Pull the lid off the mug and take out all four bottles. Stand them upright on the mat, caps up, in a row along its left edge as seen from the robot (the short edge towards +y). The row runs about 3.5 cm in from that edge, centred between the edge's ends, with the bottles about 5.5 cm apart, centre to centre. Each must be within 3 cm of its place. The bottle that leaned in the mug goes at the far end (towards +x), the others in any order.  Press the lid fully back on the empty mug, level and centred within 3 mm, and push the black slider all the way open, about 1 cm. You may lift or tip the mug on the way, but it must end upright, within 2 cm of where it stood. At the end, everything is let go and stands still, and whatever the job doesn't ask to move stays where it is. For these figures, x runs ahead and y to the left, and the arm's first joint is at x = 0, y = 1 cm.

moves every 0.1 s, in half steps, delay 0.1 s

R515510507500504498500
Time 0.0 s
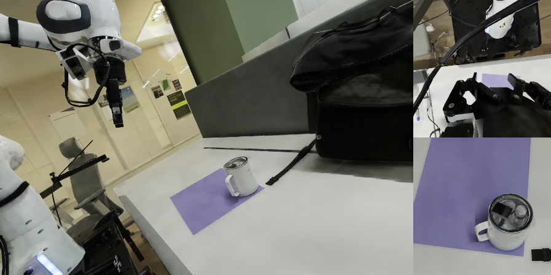C511 R439504383477595479457509590088e347408356

R530520514503508496500
R570548531506518491487
R604570545508528487487
R634590557509536485480
R652600560509542485490
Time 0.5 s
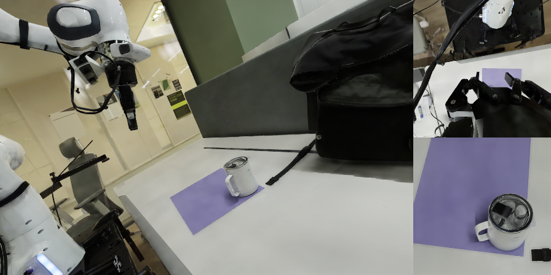C511 R448510387482597484464509593075e353407359

R663602564509544485481
R669604567509544483490
R673606568509544483482
R675610568509544483490
R658614561511542484484
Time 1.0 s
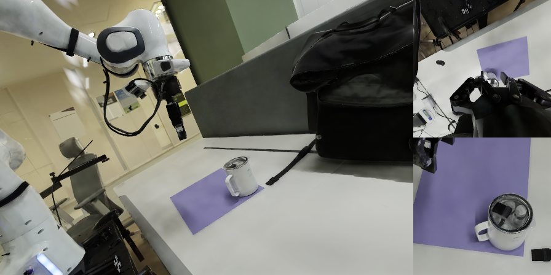C511 R475530399492600494489505599049e379408370

R641620554511540486491
R607616538506530491494
R579608527503518494500
R552586518502510498500
R536568515502506500500
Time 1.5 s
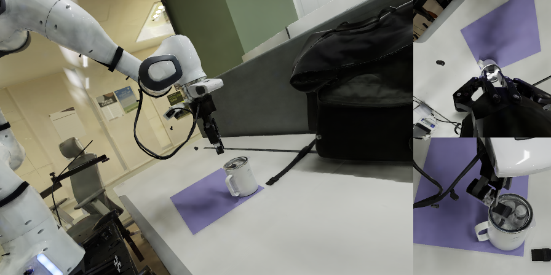C511 R494552407500600499507501600037e401417380

R524538513
R520514512
R516500511
R514494511
R513494508
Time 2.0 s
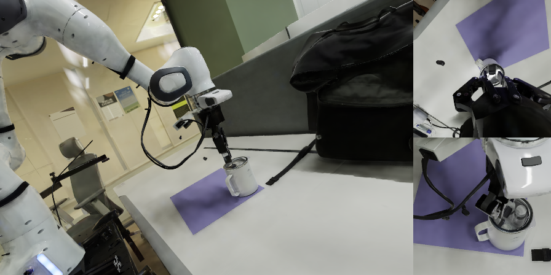C511 R496559407499600499508501600037e407421383

R511494508
R509496506
R506498503
hold
hold
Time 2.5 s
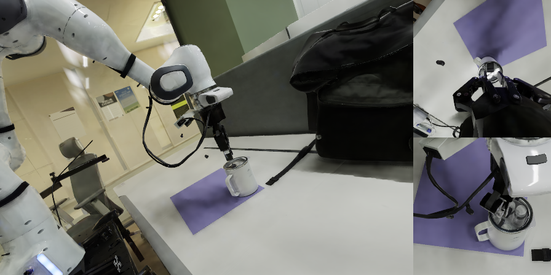C511 R498558408500600500509500600037e408421383

hold
hold
hold
hold
hold
R500504500500492500500
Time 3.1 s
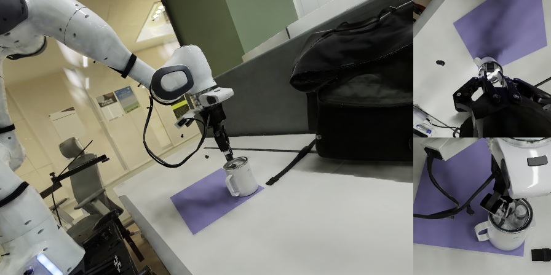C511 R498559408499600500510500600037e408421383

R502510500500482500500
R502514500500476500500
R504518499500480498500
R505522497498486498500
R507520495498490498500
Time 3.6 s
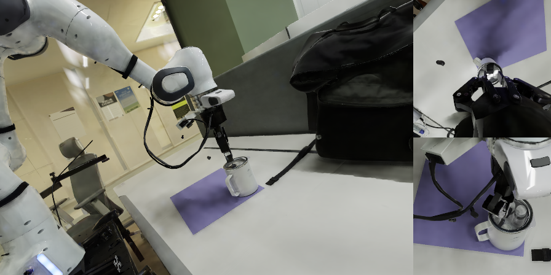C511 R497560409498600500503500600037e409422383

R509522497499492496500
R511522498501494496500
R511522498501494494500
R511522498501494494500
R511522498501494494500
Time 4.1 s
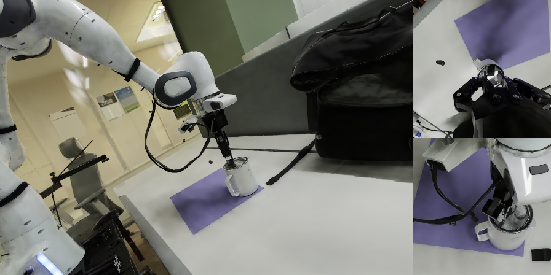C511 R497563409497600500502500600037e411423383

R511522498501494496500
R511522498501494496500
R510522500501494496500
R508520501501494494500
R506518501501494496500
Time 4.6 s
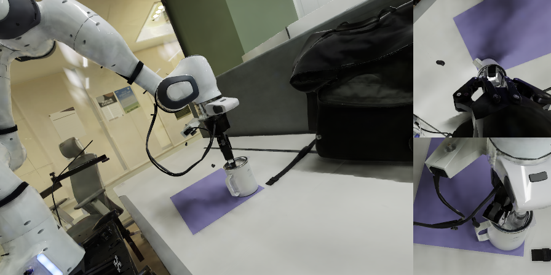C511 R497566408498600500502500600036e412425384

R504516501501494496500
R504516501501494496500
R504516501501494496500
R500500500500500500500
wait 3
R500500500500500500463
R500500500500500500463
R498500500500500500466
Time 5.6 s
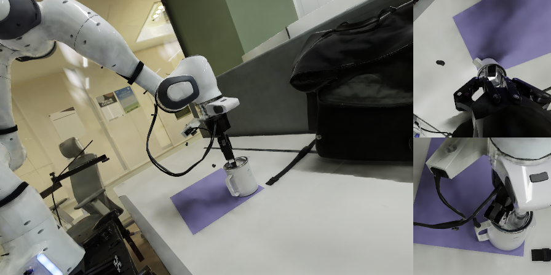C511 R498566408498600500502500600028e412425384

R496502499500500500477
R496502499500500500477
R496502499500500500477
R496502499
R496502499
R496502499
R496502499
R496484499
R496468499
R496450499
R496432499
R498434498
R500440498
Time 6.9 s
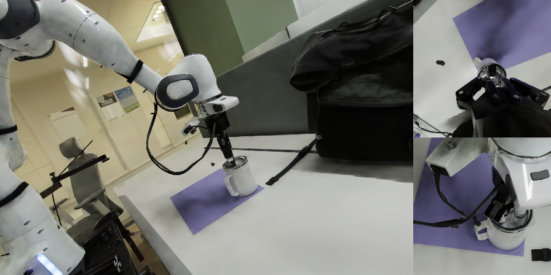C511 R498564409497600500502500600023e412424384

R499454496
R497468493
R497476493
R497478493
R497478493
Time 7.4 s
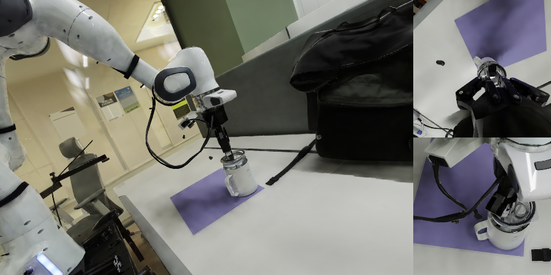C511 R498560409498600500502500600023e409422383

R497482495
R497490495
R496496497
R498502498
R500504498
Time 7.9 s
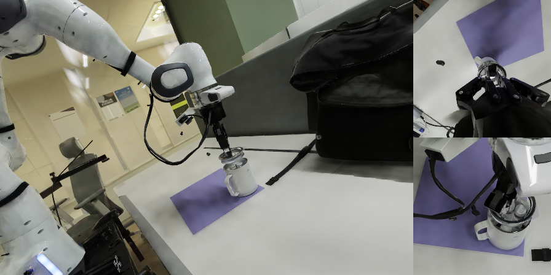C511 R497557409498600501502500600023e408421382

R502504498
R504504499
R504502501
R504502501
R504502501
R504502501
R504502501
R504502501
R504502501
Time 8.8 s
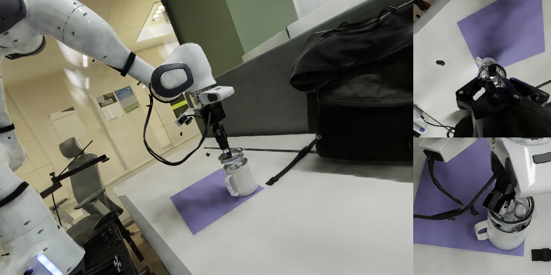C511 R497557408498600500502500600023e408421382

R504502501
R504502501
R504502501
R504502501
R511502486
R518502469
R536502425
R553502388
R569508356
R576512341
R568536362
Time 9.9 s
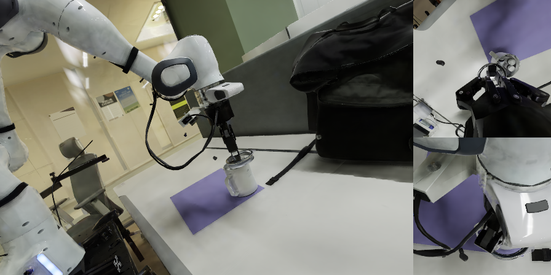C511 R504557391499600499504501600023e411422378

R557556390504494503490
R540586438504494503490
R531606473504496503490
R525626498504496501490
R521636510506496501490
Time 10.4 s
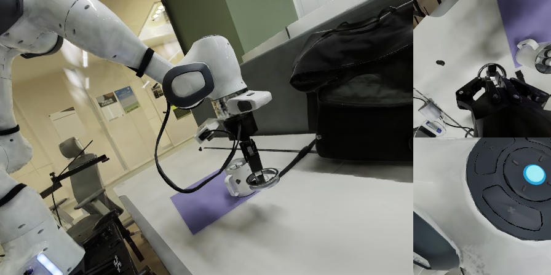C511 R511569371498600497504503600023e420429373

R518614511506496499490
R516588511506498499490
R519558509506498499490
R519538509507498497490
R519520509509498497490
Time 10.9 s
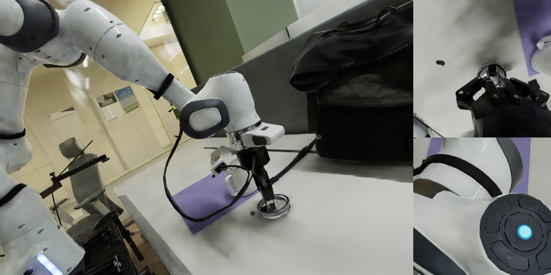C511 R511587371497600496503504600023e429440375

R515510509509498497490
R513504506508498499490
R509504508506498499490
R509504508506498499490
R506504509506498499490
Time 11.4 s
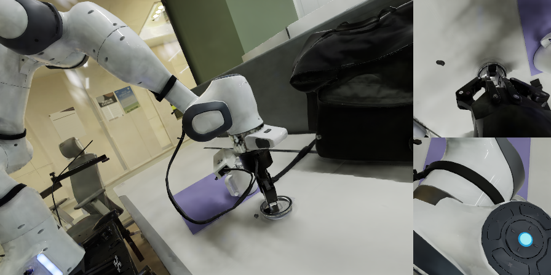C511 R512589371497600497503503600023e431441374

R507504507
R506504503
R504502501
hold
hold
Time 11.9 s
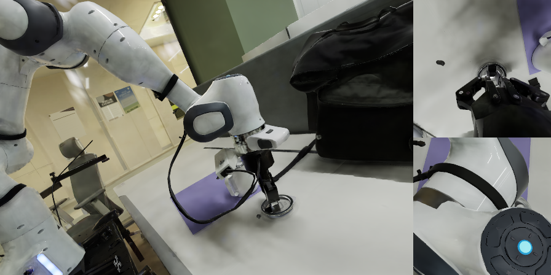C511 R513589372498600500502500600023e431442374

hold
hold
R498502500500500500514
R498502500500500500507
R498484500500500500507
R500464500
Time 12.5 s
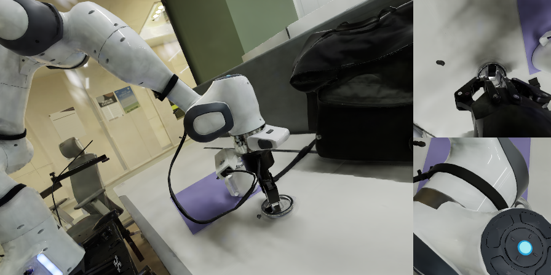C511 R513589372498600500502500600029e431441374

R498406500
R496350501
R484316511
R470302521
R451344534495534503500
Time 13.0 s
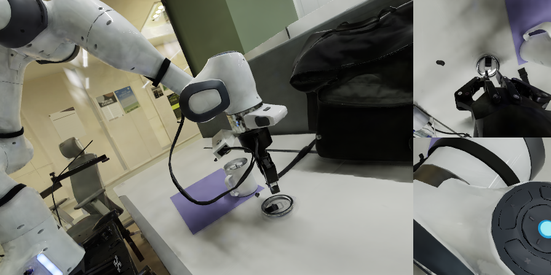C511 R517573374500600502502498600029e426435373

R437394543495570503500
R425446566495602505500
R420478583495620505500
R419490599497630506500
R422490606497636504500
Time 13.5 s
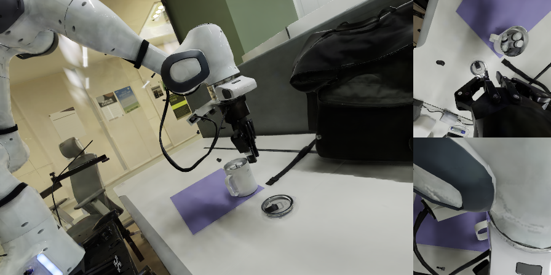C511 R512558387500600501549499587029e414425378

R429498597498632502507
R435504588498628500507
R448516551498592500505
R462524521498554500500
R474518495498528500500
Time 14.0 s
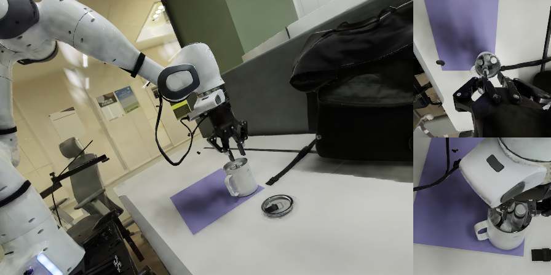C511 R503560406500600501594500534037e410424388

R485510483498516500500
R489502484498512500500
R488496490498508500500
R487494494498508500500
R487494494498506500500
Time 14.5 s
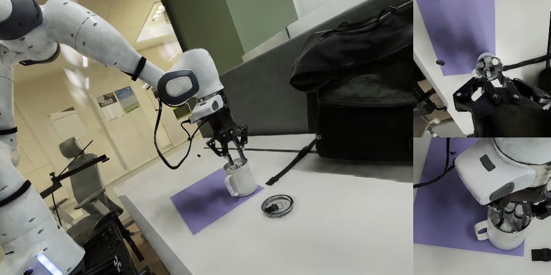C511 R502563406500600500596500527037e410425389

R487494494
R489494496
R490492498
R494490499
R496492499
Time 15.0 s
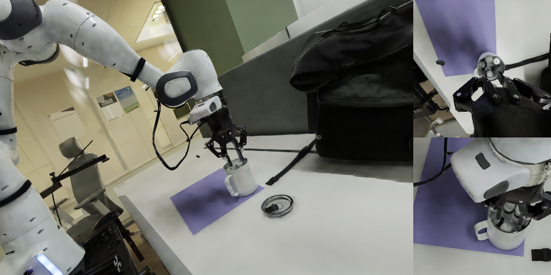C511 R501563405500600500597500525037e409425389

R498494498
hold
hold
hold
hold
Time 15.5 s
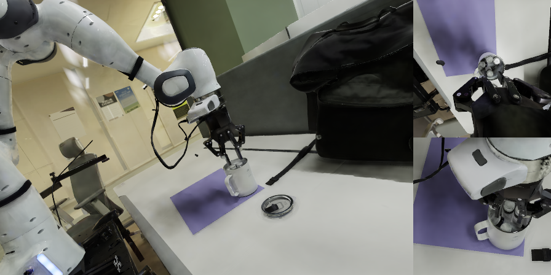C511 R500562405500600500597500524037e408424389

hold
hold
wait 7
R502510498500496502500
R501520496500492502500
R501528496500492502500
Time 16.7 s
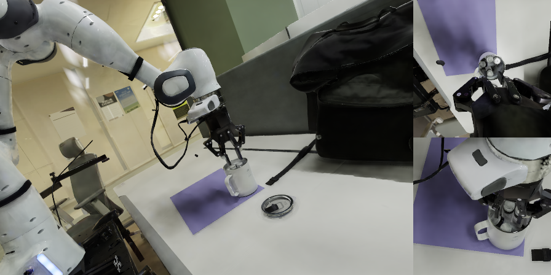C511 R500562405500600500597500525037e409424389

R503534496500492500500
R506536499502494500500
R508538503502494498500
R508538503
R508540501
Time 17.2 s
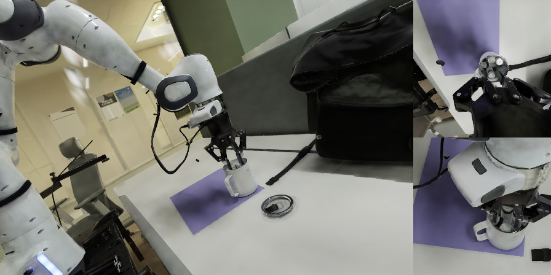C511 R499566404500600498596501527037e411425390

R507532497
R509522496
R511514494504498501492
R513508494504498501492
R513506498506498499495
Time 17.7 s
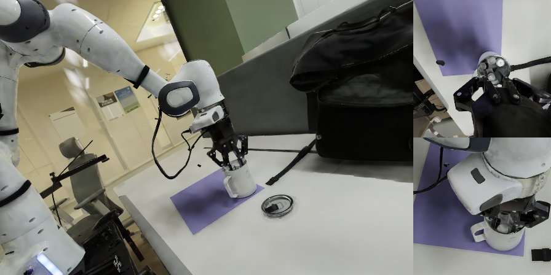C511 R499570403500600497596501528031e412427390

R512506502
R511506506
R509506508
R509506508
R509506508
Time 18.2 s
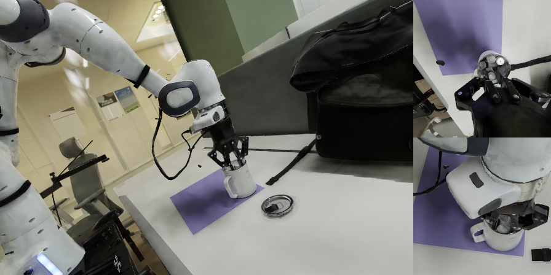C511 R500570402499600498596501528029e413427390

R509504506
R509504506
R509502504
R508500503
R506500501
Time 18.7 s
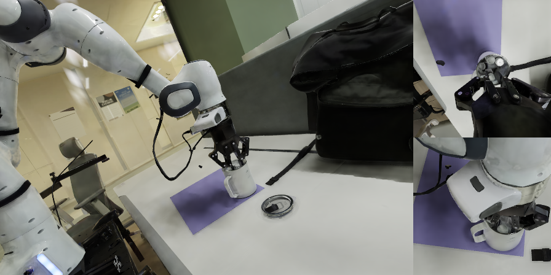C511 R500571403500600500596500529029e413428390

R504500501
hold
hold
hold
R500498498498500500471
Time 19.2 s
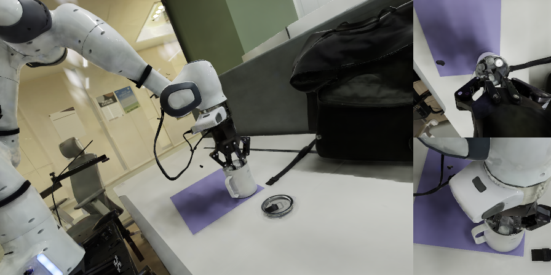C511 R501571403500600500596500529029e414428390

R500498498498500500471
R498500498498500502474
R496500497498500502479
R496500497498500502479
R496500497498500502479
R496500497
R496500497
R496500497
R496500497
R496484499
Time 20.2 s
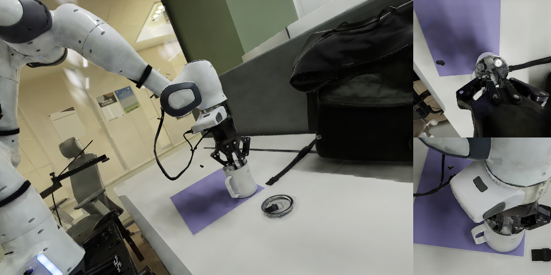C511 R501571403500600500596500529021e414428390

R496468501
R497432504
R495400505
R493350507
R488316508
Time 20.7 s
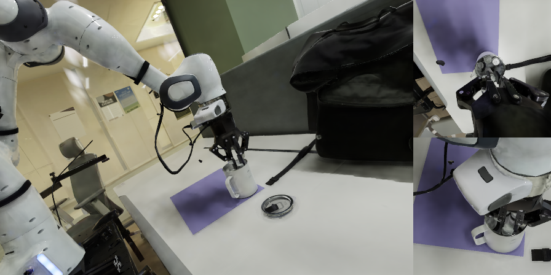C511 R502564403499600498596501529021e410426389

R461326525
R434350541
R388414569
R348468588
R321506602
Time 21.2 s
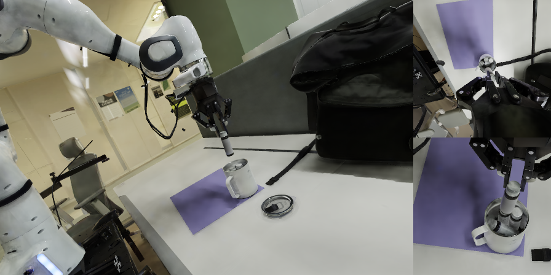C511 R497538409500600498596501529021e396415383

R312518606
R314518604507500497490
R319512601507500495490
R324508598507500495490
R326506596507500495490
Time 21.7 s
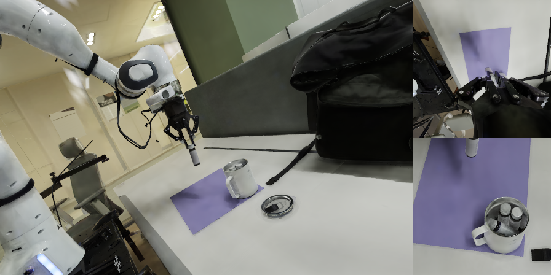C511 R466543431497600497596503529021e384410381

R339518589507500495490
R353530581507500495490
R390562555507500495490
R425588533505502495490
R459614513505502497490
